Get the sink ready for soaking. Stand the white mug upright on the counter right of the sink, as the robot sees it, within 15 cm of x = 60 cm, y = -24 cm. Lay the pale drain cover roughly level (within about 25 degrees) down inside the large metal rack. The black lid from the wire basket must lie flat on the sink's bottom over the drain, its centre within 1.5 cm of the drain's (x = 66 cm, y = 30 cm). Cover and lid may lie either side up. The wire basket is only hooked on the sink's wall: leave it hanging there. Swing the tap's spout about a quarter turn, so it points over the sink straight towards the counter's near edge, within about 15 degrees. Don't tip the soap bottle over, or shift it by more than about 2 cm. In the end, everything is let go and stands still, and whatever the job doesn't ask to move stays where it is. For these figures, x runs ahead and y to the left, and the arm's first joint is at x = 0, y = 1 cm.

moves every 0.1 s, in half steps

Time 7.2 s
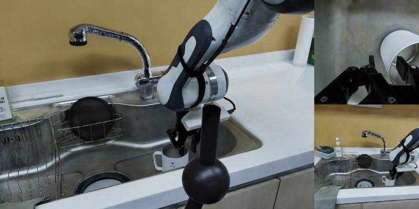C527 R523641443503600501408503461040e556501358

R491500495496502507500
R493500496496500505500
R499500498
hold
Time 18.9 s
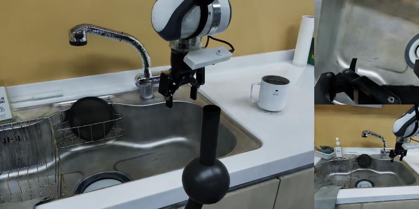C527 R515598441498600500420499441089e565483342

R438524478
R431526478501498498500
R426526481502496499500
R416530480502494499500
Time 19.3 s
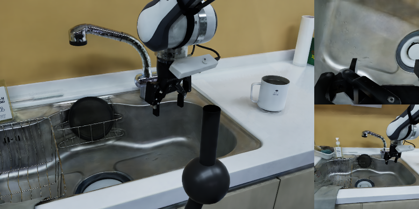C527 R505602437498600501422499437089e561485343

R433524485
R430526484500498500500
R428528484502498501500
R416532480502496501500
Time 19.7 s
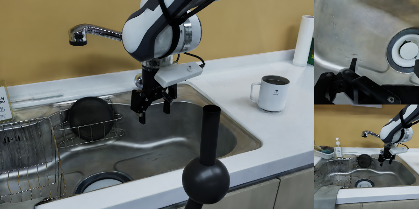C527 R497606435498600501425499434089e557488344

R432524485
R430528484501498498500
R427532486502498499500
R418538483502496499500
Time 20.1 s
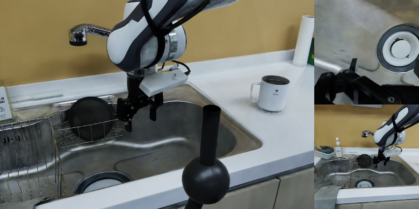C527 R485611431498600501428499431089e552492345

R433532485
R433540485500498500500
R433546487500498500500
R427554488502498501500
